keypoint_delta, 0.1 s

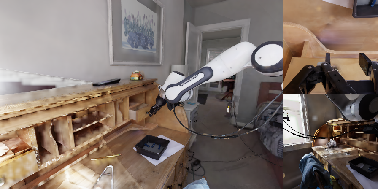R 73 340 919, -41 85 34, -57 5 -82, 54. Camera 537, 0 21 98, 100 1 0

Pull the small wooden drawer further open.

R501479517483485511489489518
